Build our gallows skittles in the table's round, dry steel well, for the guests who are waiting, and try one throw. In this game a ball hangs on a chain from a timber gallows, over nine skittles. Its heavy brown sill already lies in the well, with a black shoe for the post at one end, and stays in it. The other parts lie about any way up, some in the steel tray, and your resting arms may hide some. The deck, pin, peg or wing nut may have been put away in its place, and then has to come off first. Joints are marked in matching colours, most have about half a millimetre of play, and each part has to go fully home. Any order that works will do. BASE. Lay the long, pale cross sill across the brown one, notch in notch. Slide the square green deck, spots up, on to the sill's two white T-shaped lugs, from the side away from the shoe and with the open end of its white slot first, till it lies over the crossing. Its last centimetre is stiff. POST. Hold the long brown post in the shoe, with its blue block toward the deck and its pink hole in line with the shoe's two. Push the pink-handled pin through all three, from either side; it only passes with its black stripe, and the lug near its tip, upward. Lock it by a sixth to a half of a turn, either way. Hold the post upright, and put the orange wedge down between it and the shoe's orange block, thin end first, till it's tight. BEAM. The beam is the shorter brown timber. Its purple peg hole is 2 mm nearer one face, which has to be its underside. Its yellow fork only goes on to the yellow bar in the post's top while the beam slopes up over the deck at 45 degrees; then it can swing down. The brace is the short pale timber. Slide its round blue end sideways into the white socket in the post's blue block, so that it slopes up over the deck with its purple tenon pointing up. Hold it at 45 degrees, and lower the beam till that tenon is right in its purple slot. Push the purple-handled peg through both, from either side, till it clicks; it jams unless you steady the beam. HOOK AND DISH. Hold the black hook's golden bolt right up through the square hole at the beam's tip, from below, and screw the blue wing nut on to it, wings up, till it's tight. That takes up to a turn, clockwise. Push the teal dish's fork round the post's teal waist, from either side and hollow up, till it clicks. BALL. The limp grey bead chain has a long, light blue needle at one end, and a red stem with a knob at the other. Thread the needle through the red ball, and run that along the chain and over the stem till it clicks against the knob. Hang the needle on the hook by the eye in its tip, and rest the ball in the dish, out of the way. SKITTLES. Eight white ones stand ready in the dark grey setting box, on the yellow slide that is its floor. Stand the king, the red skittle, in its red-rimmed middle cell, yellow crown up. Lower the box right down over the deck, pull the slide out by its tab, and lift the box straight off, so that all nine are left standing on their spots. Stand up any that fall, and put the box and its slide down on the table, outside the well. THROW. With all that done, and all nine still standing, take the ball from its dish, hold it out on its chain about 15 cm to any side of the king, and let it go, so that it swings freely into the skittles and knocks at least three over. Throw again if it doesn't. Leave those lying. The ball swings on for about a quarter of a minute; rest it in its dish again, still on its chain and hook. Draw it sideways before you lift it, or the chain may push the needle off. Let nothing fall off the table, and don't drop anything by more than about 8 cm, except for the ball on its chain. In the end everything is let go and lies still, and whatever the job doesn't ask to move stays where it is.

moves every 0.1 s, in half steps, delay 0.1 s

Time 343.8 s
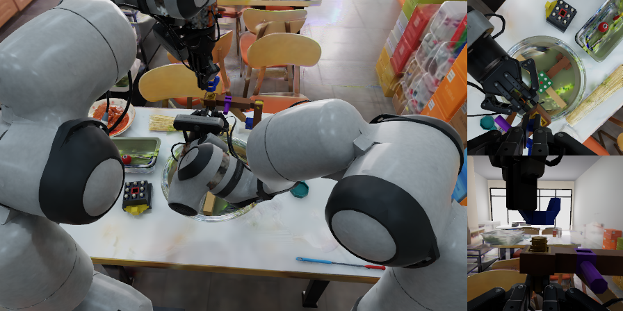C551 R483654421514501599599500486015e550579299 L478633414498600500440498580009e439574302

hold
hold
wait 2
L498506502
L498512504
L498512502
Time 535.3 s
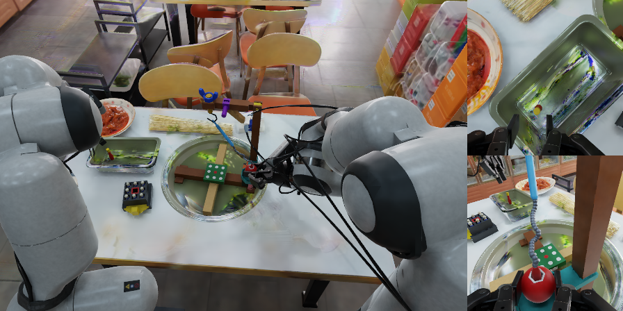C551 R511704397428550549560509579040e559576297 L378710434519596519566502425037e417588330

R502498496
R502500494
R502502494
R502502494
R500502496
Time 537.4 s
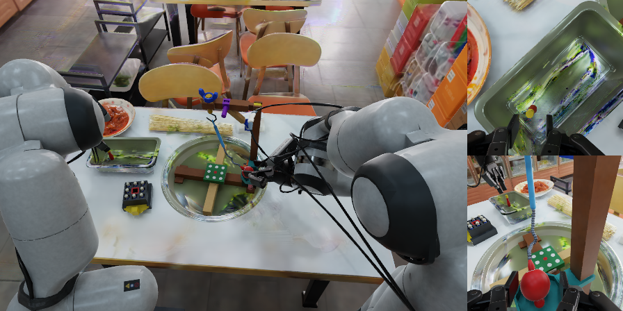C551 R512701397429549550561508578053e563575294 L379720433518597516566500425037e416591334

R522476480 L501540518
R519482483 L498526520
R519486485 L499518518
R517488485 L496512520
R517490485 L496508520
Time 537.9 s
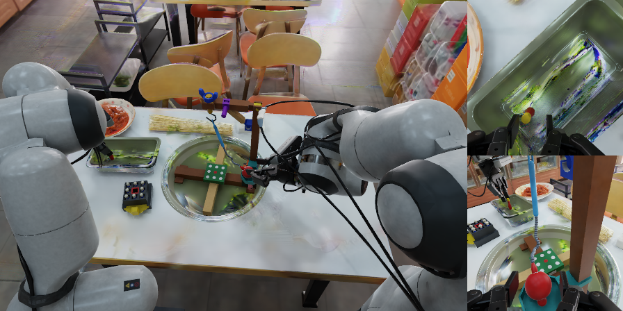C551 R514697395429549550561508579053e567573290 L380724433518597516567500426037e416593336

R519488487 L498508520
R519486487 L498508520
R517490489 L499510516
R515494491 L497510512
R511500491 L498506506
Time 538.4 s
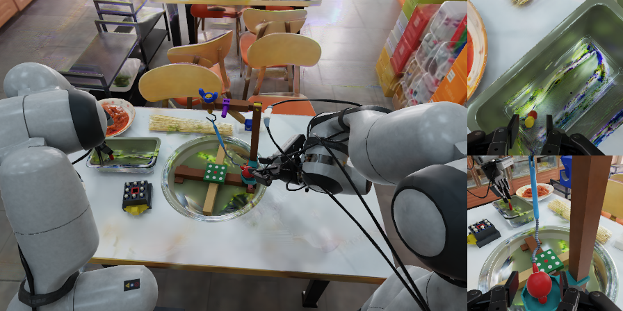C551 R515694394429549550561508579053e570573287 L380725435519597518568500426037e416594337

R511504493
R511506493
R510506495 L502496498
R508504497 L502496496
R504502498 L502496496
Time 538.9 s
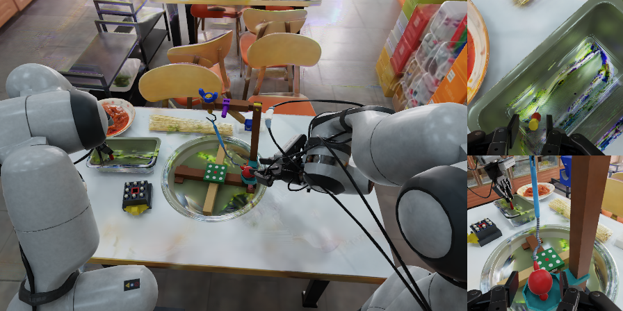C551 R517694393429550549561509579053e571572287 L379725436519597518567501426037e415595338

L502496496
L502496496
L502496496
L502496496
L502496496
L502496496
L500496496
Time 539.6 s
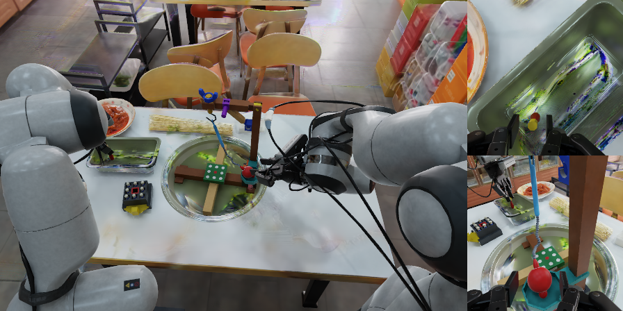C551 R517695393429550549560509579053e571572287 L379725435519597518567500426037e415595338

L500496498
L500496498
L500498498
L500498496
hold
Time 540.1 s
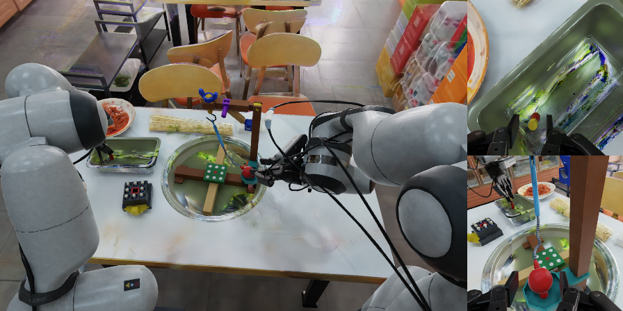C551 R517694393428550549560509579053e571572287 L379725435519596518567500426037e415595337

hold
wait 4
L500500498500500500462
L500500500500500500462
L500500500500500500464
L500500500500500500480
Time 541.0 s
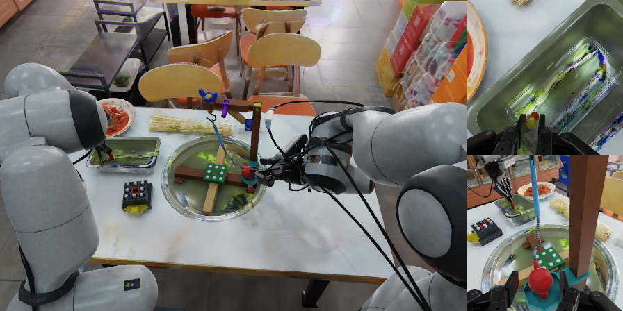C551 R517694393428550549560509579053e571572287 L379725435519597518567500426010e415595337

L500500500500500500489
L500500500500500500489
L500500500500500500489
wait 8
L500490500
L500480500
L500464500
L500452498
L498438496
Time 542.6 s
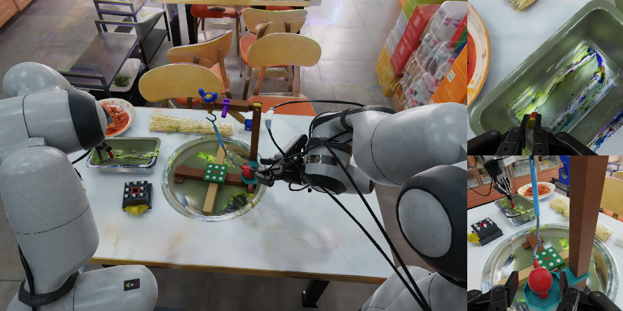C551 R517694393428550549560509579053e571572287 L380720436521596519567500426010e416592335

L496430494
L517426467496508502490
L537424439496516502490
L552432422496522502490
L559440414496526502490
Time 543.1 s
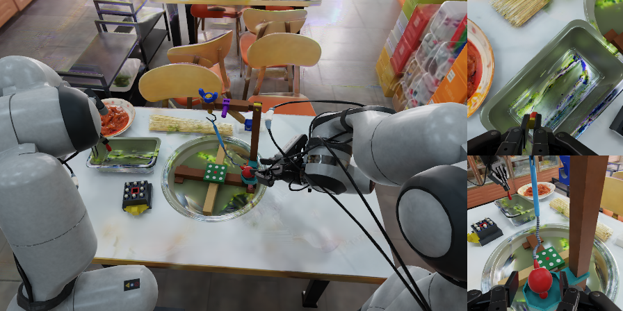C551 R517694393428550549560509579053e571572287 L383708431523596517562499421010e417587327

L554452420498526502490
L554460420498526504490
L554466422498528504490
L552470428498526504490
L554474426500528504490
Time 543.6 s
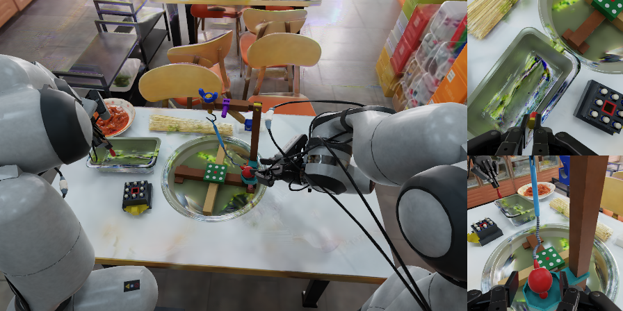C551 R517694393428550549560509579053e571572287 L394700417527596513548498412010e421578314

L554476424500530504490
L552480426500530504490
L554484424500530506490
L554488424500530506490
L552492428500530506490
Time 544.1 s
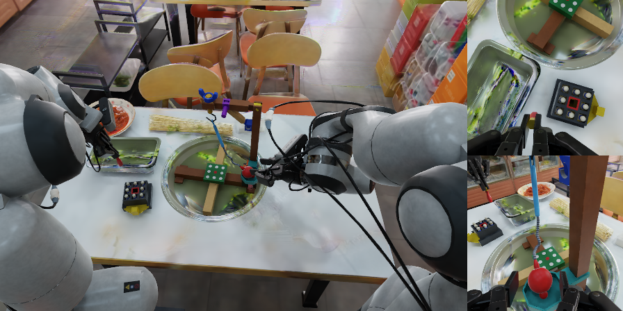C551 R517694393428550549560509579053e571572287 L404697404529595508532498405010e424574302

L550500432500530506490
L543504439500528506490
L536508449500524506490
L527508458500520506490
L514504475501514508490
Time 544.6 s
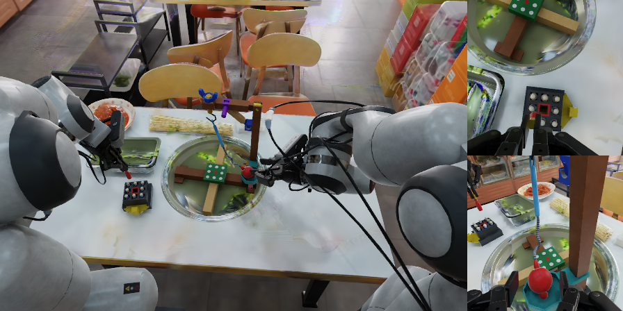C551 R517694393428550549560509579053e571572287 L413699391530595502516497401010e426572294

L505508488501510508490
L500512500503506508490
L496516506504504506490
L495518508504502506490
L495518510502502506490
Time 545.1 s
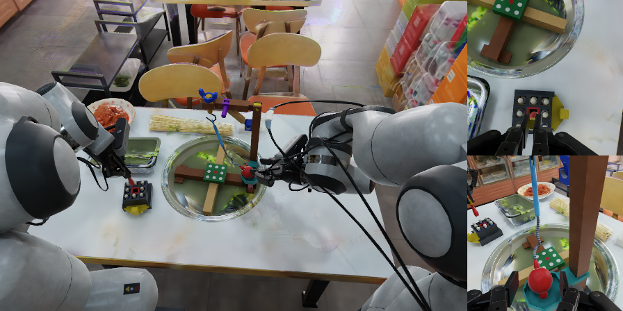C551 R517694393428550549560509579053e571572287 L415701388529596501512497401010e427572292

L497520512502500506490
L497520516
L497518518
L496514520
L496512520
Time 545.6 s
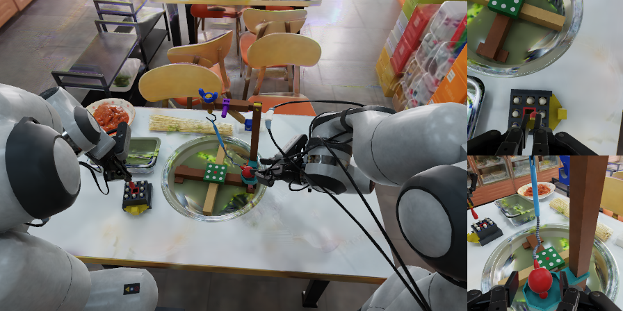C551 R517694393428550549560509579053e571572287 L415703387528596501512497401010e427572292

L494510522
L494510522
L494508522
L494508522
L496508520
L497506516
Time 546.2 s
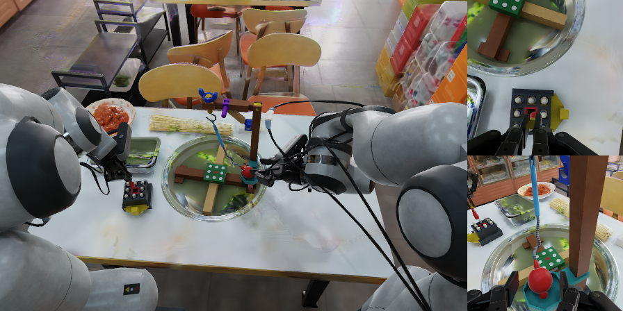C551 R517694393428550549560509579053e571572287 L415704388527596502512499401010e427572293

L497502514
L495500510
L496498506
hold
L498498496
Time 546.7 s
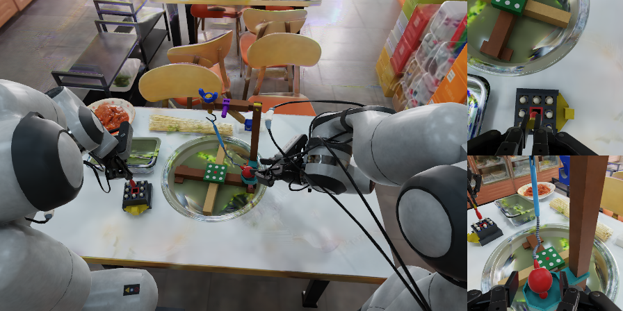C551 R517694393428550549560509579053e571572287 L414705390527596502512499401010e427572295

L500498494
L500498494
L500498494
L500498494
L500498494
L500498494
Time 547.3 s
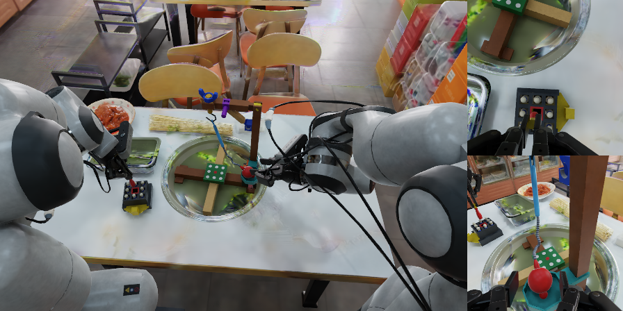C551 R517694393428550549560509579053e571572287 L414705390526596502512498401010e427572295

L500498494
L500498496
L500496496
L500496498
L500496498
L500496498
L500502498
L500508498502498500490
L500510498
L498516498
L498520500
L498524504
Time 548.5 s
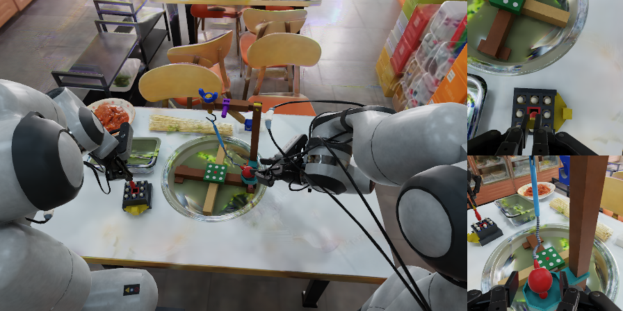C551 R517694393428550549560509579053e571572287 L414706389526596501512497401010e427572295

L498520506
L499518508
L499516510
L499514510
L499514510
L499514510
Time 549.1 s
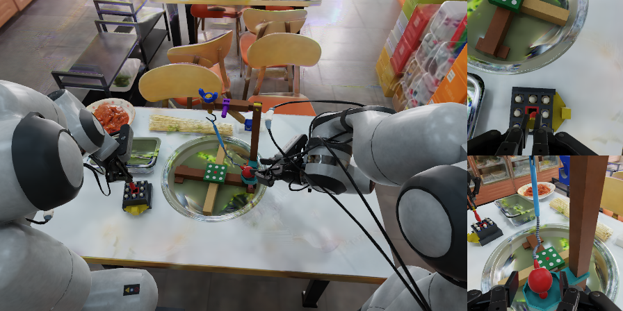C551 R517694393428550549560509579053e571572287 L414707388526597501513498401010e426572295

L501514508
L503512508
L504508506
L504504504
L502498504
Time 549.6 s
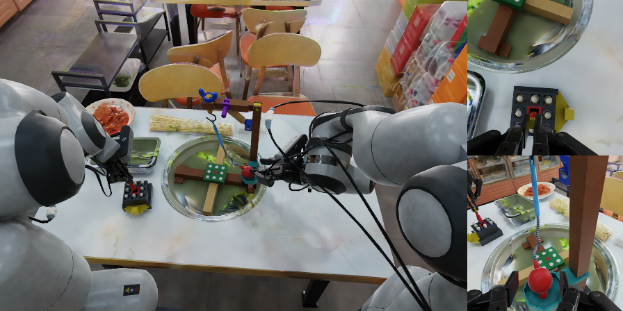C551 R517694393428550549560509579053e571572287 L414709389526597502514498401010e426572297

L500496504
L500496502
L500496502
L500496502
L500496502
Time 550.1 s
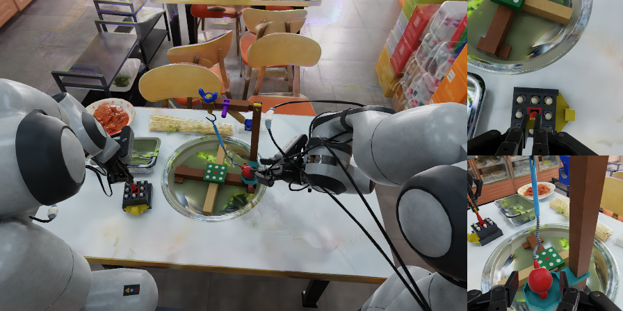C551 R517694393428550549560509579053e571572287 L414709389526596502513499401010e426573297

L500496502
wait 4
L500506496
L500512496
L500512496
L500512496
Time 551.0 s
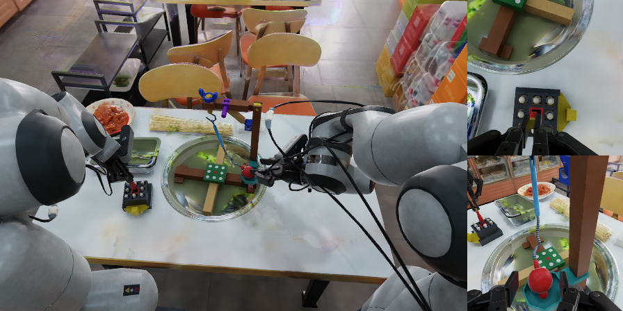C551 R517694393428550549560509579053e571572287 L414709390526596503513499401010e426573297

L500510496
L498508498
L498508498
L498506500
hold
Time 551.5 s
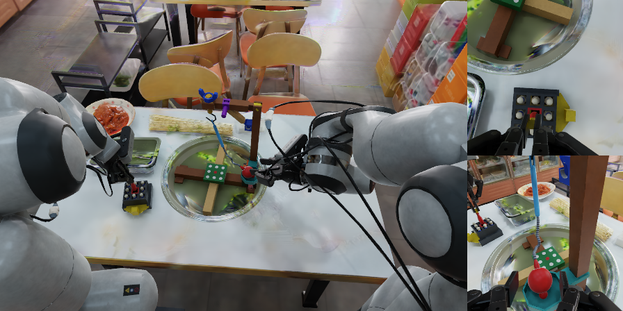C551 R517694393428550549560509579053e571572287 L414710389527596502513498401010e426573298

hold
hold
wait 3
L502504498
L502508498
L502508498
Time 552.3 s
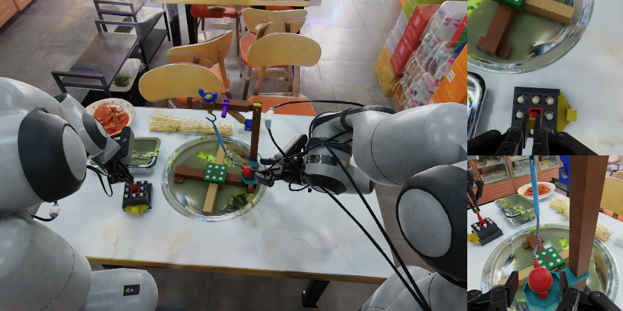C551 R517695393428550549560509579053e571572287 L414710389526596502513499401010e426573299

L500508498
L500506500
hold
hold
hold
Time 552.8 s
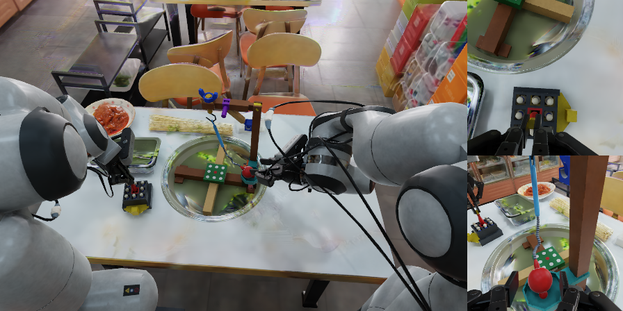C551 R517695393428550549560509579053e571572287 L414711389526596502513499401010e426573299

L500502500
L500504500
L500506500
L500508500
L500508500
L500508500
L500508500
L500508500498500498490
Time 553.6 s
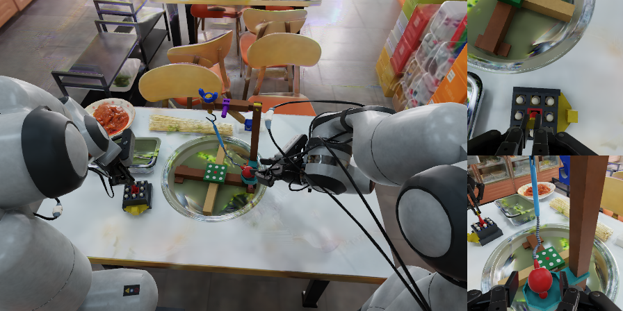C551 R517695393428550549560509579053e571572287 L414713389526596502513499401010e426573301

L500512500
L500516500
L500512502
L500514502
L500516502
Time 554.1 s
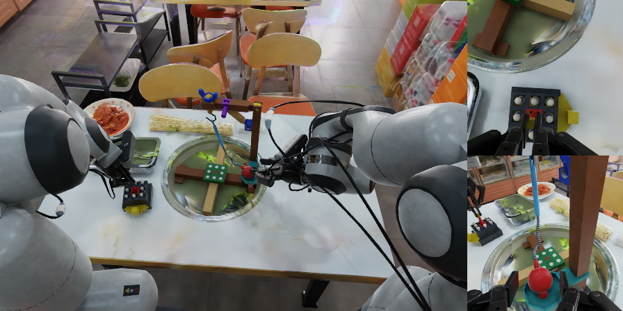C551 R517695393428550549560509579053e571572287 L414715389527596502513498401010e426574302

L500514502
L500516502
L500516502
L500512502
L502514502
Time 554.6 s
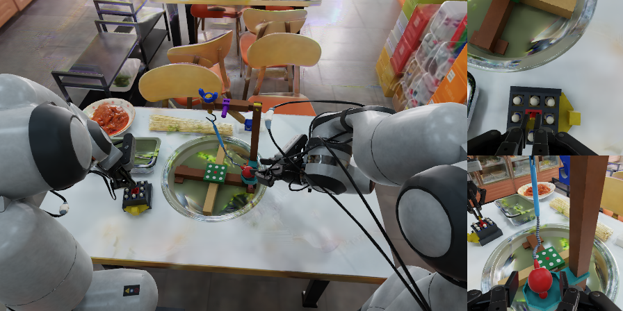C551 R517695393428550549560509579053e571572287 L414718389527596502513498401010e426574304

L502516504
L502512504
L502508504
L502504504
L502500504
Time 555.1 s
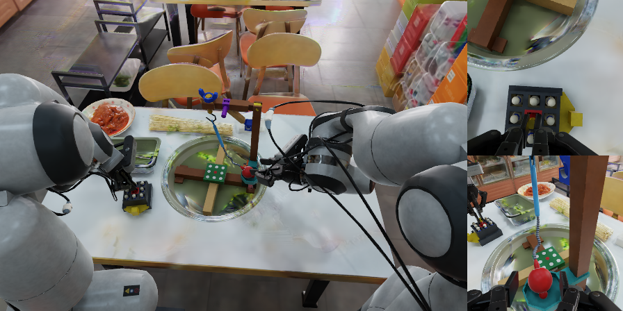C551 R517695393428550549560509579053e571572287 L414720389527596502513498401010e426575306

L502500504
L502500504
L502500504
hold
hold
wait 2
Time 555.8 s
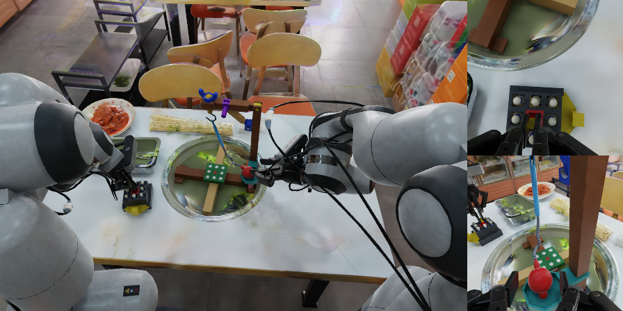C551 R517695393428550549560509579053e571572287 L414720390527596501513498401010e426575307

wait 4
L500498498500500500514
L500498498500500500510
L500498498500500500510
hold
hold
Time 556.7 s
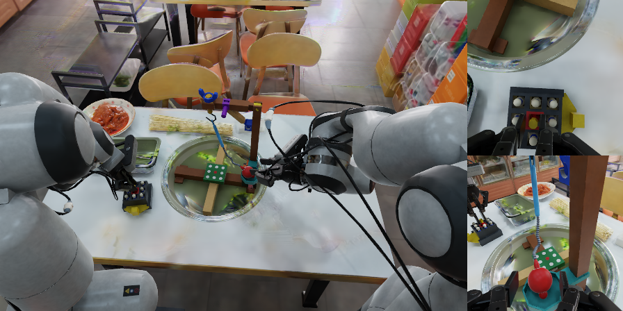C551 R517695393428550549560509579053e571572287 L414720390527596502513498401020e426575307

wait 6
L498482498
L494466498
L492450497
L490436497
L486430495
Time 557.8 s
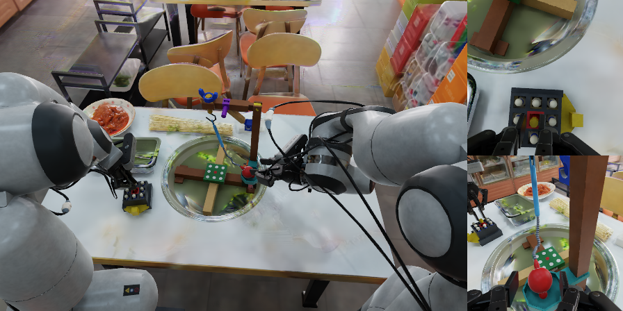C551 R517695393428550549560509579053e571572287 L414716390529596502512498401020e426574304

L487430493
L489450491488454503509
L491468491474412502509
L491486491464380501521
L493496491460368501513
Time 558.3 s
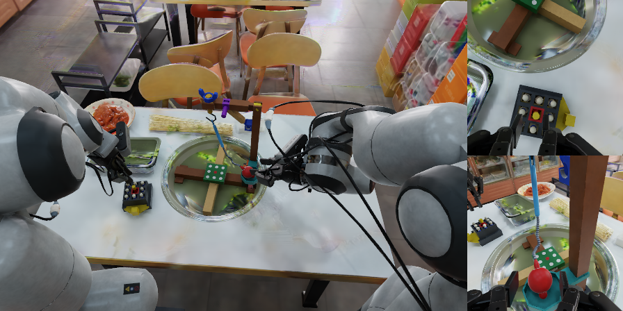C551 R517695393428550549560509579053e571572287 L414708390529596503543489411030e426573298

L493498491458364501523
L493498491456362501512
L493498491456360501523
L492498493456360503512
L492496495456360503523
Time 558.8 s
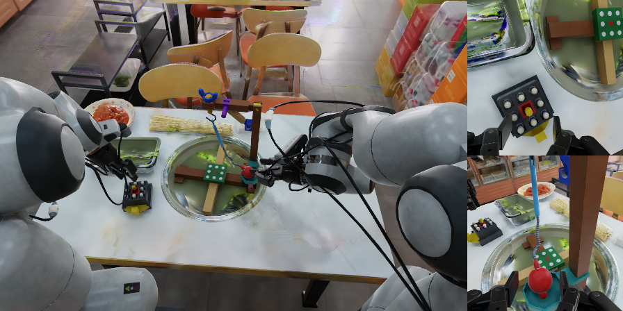C551 R517695393428550549560509579053e571572287 L414708390529596502594472484065e426573298

L492496495458360501512
L492496497458358501523
L492496497458358501512
L490500497464388495511
L490506495471420490500
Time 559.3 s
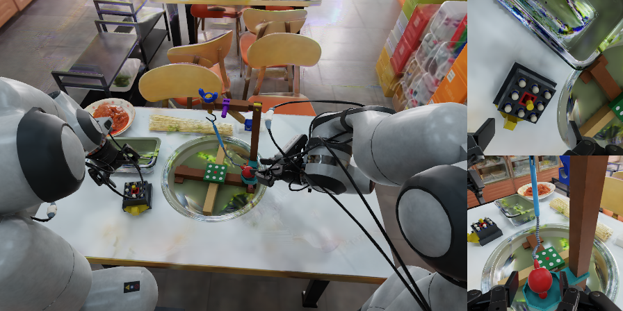C551 R517695393428550549560509579053e571572287 L413708389528596502569478569089e426573298

L488512497477442482500
L488518503479450480500
L483524507478452478500
L483530509478454478500
L483532511478454478500
